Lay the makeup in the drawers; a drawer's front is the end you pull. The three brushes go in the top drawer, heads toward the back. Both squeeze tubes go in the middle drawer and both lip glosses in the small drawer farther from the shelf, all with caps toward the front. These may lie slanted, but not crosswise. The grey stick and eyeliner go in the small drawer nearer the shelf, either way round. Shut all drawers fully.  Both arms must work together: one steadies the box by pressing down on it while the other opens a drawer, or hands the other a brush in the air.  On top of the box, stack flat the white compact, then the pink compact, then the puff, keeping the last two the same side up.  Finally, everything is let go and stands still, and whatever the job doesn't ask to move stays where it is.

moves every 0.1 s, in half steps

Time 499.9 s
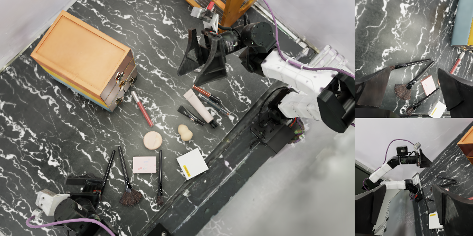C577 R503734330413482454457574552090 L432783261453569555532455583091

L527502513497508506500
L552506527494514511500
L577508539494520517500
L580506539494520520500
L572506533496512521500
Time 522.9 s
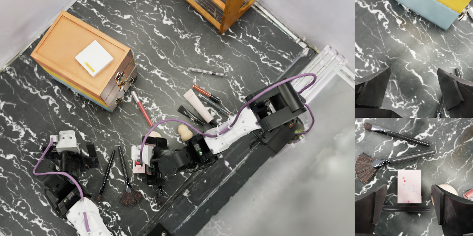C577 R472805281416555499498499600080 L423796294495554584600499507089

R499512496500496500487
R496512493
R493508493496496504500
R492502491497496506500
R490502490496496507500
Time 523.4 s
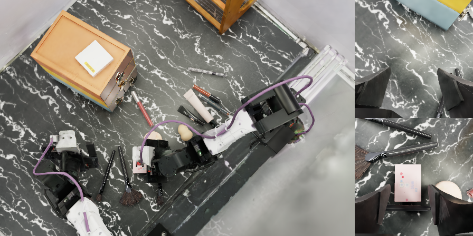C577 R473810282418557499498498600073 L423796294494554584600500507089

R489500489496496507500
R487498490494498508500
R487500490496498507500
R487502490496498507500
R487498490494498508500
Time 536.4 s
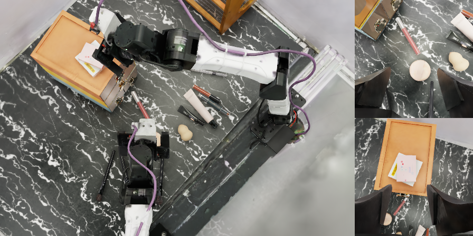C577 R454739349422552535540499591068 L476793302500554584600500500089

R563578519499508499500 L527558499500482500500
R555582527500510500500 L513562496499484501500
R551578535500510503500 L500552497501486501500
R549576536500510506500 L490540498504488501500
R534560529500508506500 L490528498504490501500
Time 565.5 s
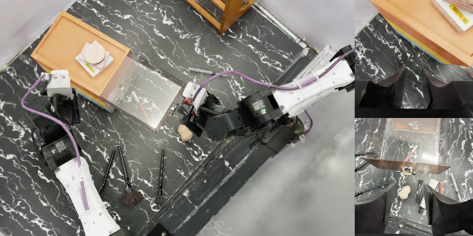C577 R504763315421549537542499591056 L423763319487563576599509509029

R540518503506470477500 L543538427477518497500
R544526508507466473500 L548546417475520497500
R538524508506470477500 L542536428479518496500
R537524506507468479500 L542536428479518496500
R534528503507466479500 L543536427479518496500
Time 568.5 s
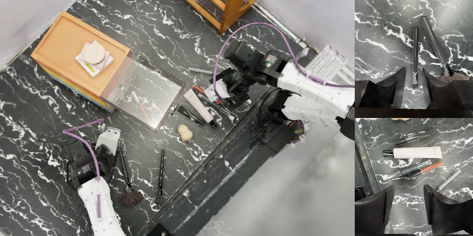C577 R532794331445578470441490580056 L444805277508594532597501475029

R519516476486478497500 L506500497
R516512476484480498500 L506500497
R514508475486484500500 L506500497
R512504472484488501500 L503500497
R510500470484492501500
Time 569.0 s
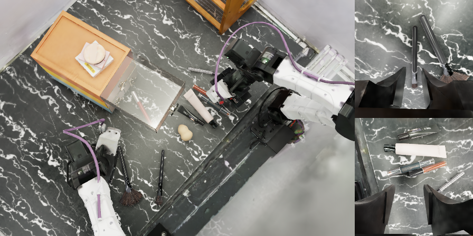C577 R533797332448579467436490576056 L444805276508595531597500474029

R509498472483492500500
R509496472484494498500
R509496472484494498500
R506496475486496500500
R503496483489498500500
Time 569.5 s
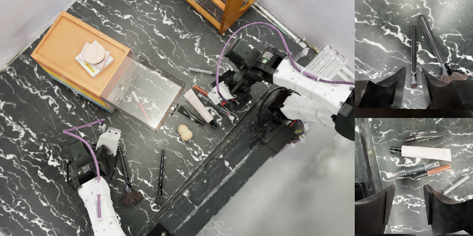C577 R534797329449577462434494575056 L444805276509595531597499474030

R502496490493500501500
R500498494
hold
hold
R499500504
R499500504
R499500504
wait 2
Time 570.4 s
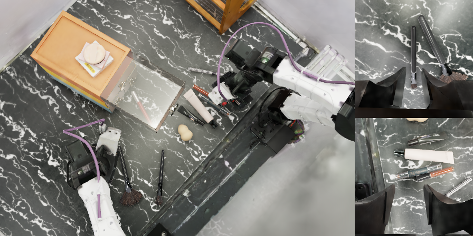C577 R534796328449576459434495575056 L444805276509595531597499474030

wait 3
L501504501
L501510501
L501514501
L500518503
L499518507
L497518508
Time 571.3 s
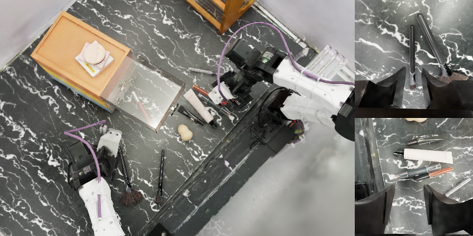C577 R534796328449576460434495575056 L445807276509595531597499474030

L497520508
L497524508
L499524507
L499526507
L499526507
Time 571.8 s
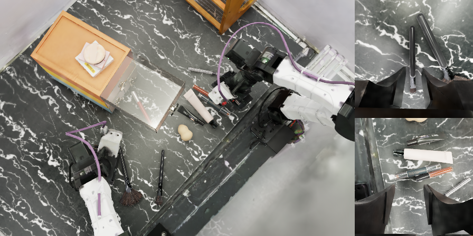C577 R534796328449576460434495575056 L445810276509595531597499474030

L497524508
L499524507
L497524508
L499524507
L499526507
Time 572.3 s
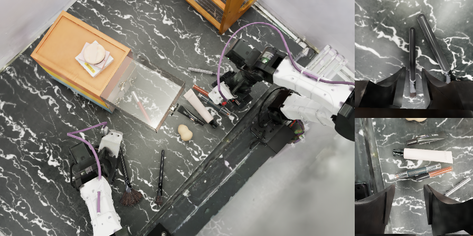C577 R534796328449576460434495575056 L445813276509595531597499474030

L499526507
L499522507
L499518507
L499512507
L499510507
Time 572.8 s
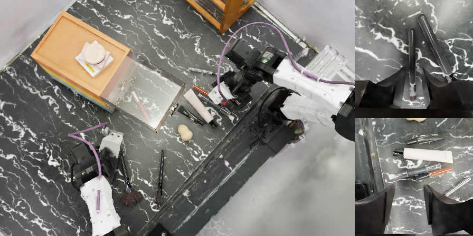C577 R534796329449576460434495575056 L445815276509595531597499474030

L500500500
hold
L500498500
hold
L500498500500500500470
L500498500500500500470
L500498500500500500480
L500498500500500500490
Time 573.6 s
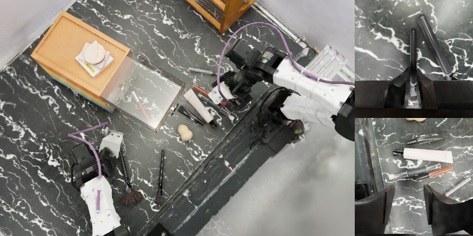C577 R534796329449576460434495575056 L445815276509595531597499474011

L500498500500500500490
L500498500500500500490
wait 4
L500474500
L500452500
L499428501
L494410508
L500400511506506503490
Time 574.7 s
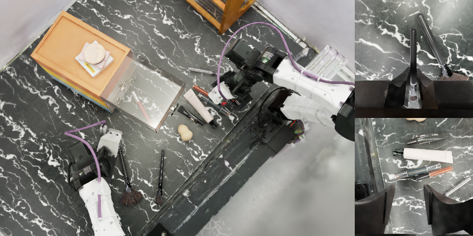C577 R534796329449576460434495575056 L445805276509594532597500474011

L511398509503510503490
L527384516503522503490
L542370523504534504490
L553362532507546507490
L558362530507552507490
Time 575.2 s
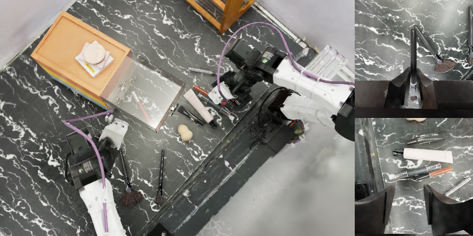C577 R534796329449576460434495575056 L449782282510593536591506459011

L561370528507554507490
L558378528506554509490
L558394530504556507490
L556410535501556507490
L555430542501556507490
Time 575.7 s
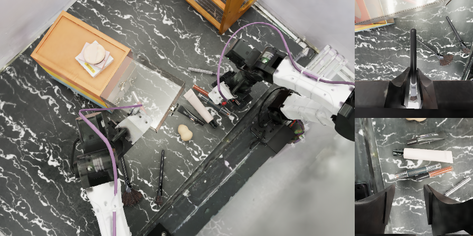C577 R534796329449576460434495575056 L459756290516590541572517433011

L555440547503556509490
L553456554506556509490
L552466561506558509490
L550476566507558510490
L550482571507558510490
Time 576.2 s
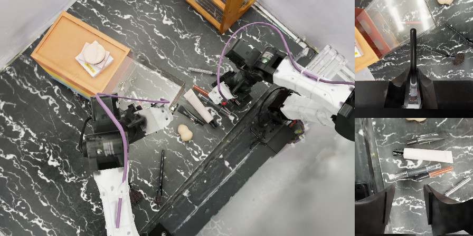C577 R534796329449576460434495575056 L468746301524589539545526414011

L550490571510558510490
L550494571513558510490
L546502570515558510490
L546504573518556510490
L546508575520556509490
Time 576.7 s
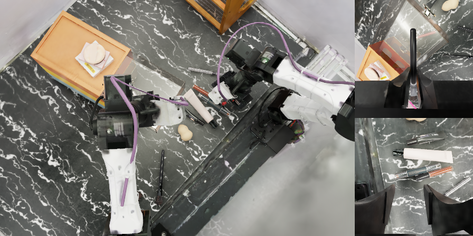C577 R534796329449576460434495575056 L475744313530587538513536407011

L546512578523556509490
L547518580524558507490
L546524581527558507490
L546530587533556502490
L548536590537556498490
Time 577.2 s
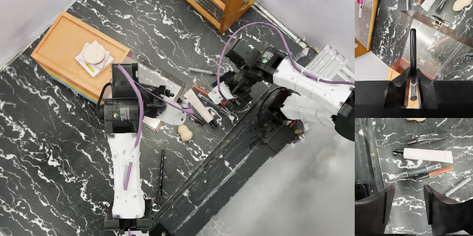C577 R534796329449576460434495575056 L481748323539585537483546413011

L540548578528546483490
L530544568523536472490
L516534554513522459490
L504540544502512451490
L494548537495508452490
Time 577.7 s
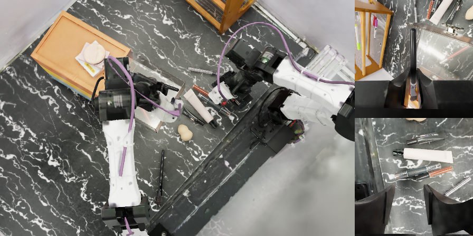C577 R534796329449576460434495575056 L484755331558574535478555420011

L495550532491506456490
L503550525497506477490
L508550520504506499490
L511536514508504506490
L508526514514504514490
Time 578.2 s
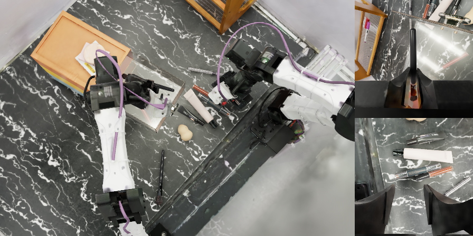C577 R534796329449576460434495575056 L482768333565570529483551416011

L505502514520504520490
L501496513522502523490
L500496514520502523490
L497504514517500520490
L496508516515500521490
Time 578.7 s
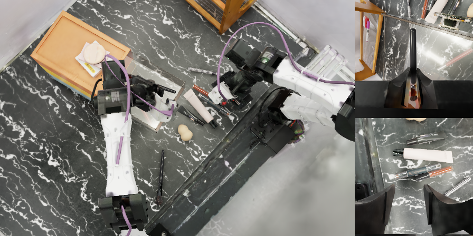C577 R534796329449576460434495575056 L483770333559573533476555420011

L496512513514500520490
L496508513515500521490
L497498514514500517490
L497490514513500513490
L498486513511500509490
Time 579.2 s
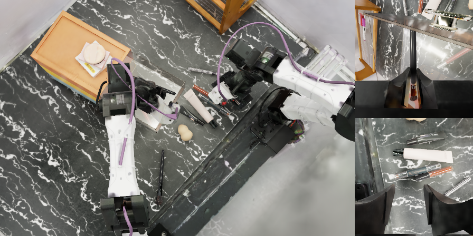C577 R534796329449576460434495575056 L483774334554577535472555421011

L498486510510498507490
L500486508508500506490
L501488507508500506490
L501488507507500504490
L501492504
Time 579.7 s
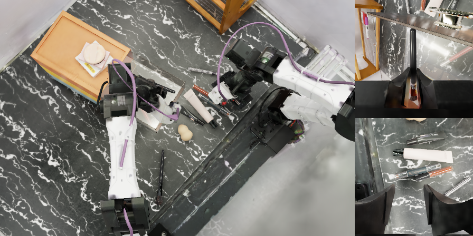C577 R534796329449576460434495575056 L483772335552577537471557424011

hold
hold
L499504499
L499504499
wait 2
L500502500499500499514
L500502500499500499509
